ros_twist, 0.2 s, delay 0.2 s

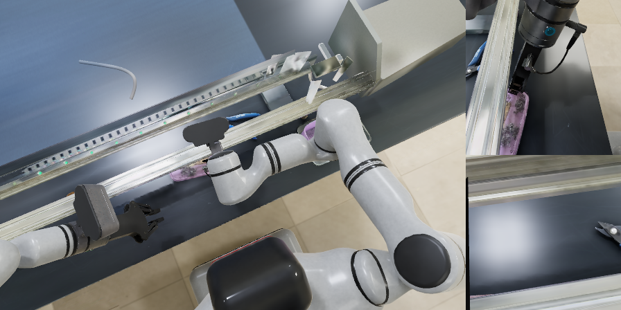R 348 -49 15, 33 -6 -94, -16 -99 1, 5. L 257 145 125, 0 -62 -79, -100 0 0, 15. Camera 136 7 886, 23 -10 -97, -41 -91 0

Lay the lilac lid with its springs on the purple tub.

right_twist: {linear: {x: -0.003, y: -0.001, z: 0.021}, angular: {x: 0.00, y: 0.00, z: 0.00}}
right_gripper: {position: 0.000}
left_twist: {linear: {x: 0.000, y: 0.000, z: 0.000}, angular: {x: 0.00, y: 0.00, z: 0.00}}
left_gripper: {position: 0.015}
